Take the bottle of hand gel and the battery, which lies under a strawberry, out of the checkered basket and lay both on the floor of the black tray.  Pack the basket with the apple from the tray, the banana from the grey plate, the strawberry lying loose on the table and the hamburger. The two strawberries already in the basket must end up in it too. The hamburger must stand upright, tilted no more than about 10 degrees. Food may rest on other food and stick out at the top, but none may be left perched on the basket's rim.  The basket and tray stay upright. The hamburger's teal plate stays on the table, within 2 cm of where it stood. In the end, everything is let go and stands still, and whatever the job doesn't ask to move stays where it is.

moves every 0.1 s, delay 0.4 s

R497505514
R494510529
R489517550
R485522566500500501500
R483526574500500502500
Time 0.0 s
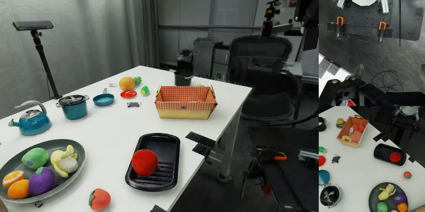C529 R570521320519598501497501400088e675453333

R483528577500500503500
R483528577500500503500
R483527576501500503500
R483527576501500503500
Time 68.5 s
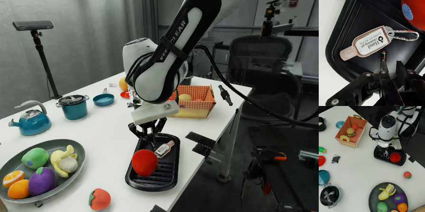C529 R495608380506600501407506463020e575467343

R502477446499466501540
R496490454500471501540
R492497464500475500540
R492500482501484500540
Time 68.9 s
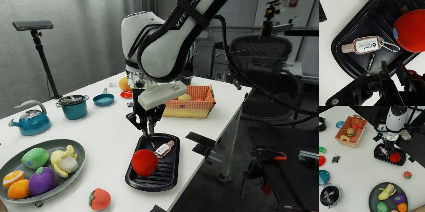C529 R495591370502600500423502436022e585458340

R494501495502491500536
R494501503503496500526
R495500505503497500517
R495500505503498500507
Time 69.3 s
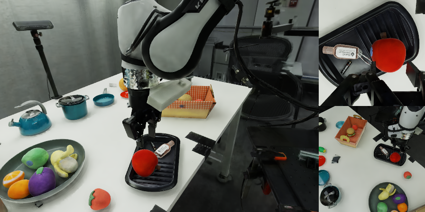C529 R494587355501600498444498417056e590454338

R495501505503498500500
R494500504
R494501503
R495501502
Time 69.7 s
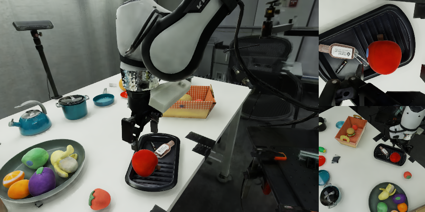C529 R494587353501600498448499414088e590454338

R496502501
R497503501
R498503501
R499502501
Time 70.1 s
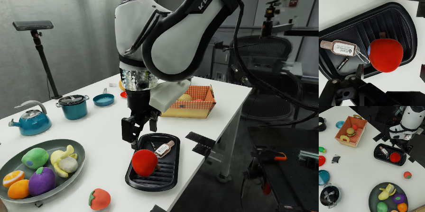C529 R494586354501600500450500413088e590454338

hold
hold
hold
hold
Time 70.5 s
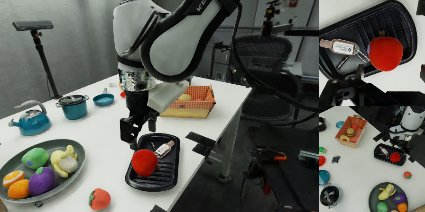C529 R493587354501600500450500414088e589455338

hold
R501513500
R500527500
R500542500
R499553499
R500551499
R499545499
R498533499
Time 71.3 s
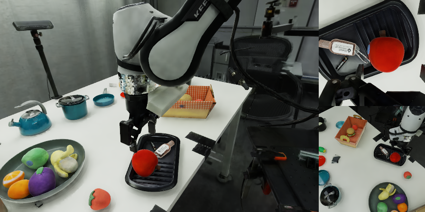C529 R493590354501600500449501414088e587456338

R496524499
R496513498498501501500
R496506498497501501500
R496502498497501501500
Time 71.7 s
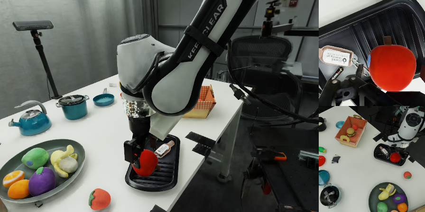C529 R494606355502600502450502413088e579462338

R497500498
R498496498498501501460
R499492498498501501460
R499492498498500501460
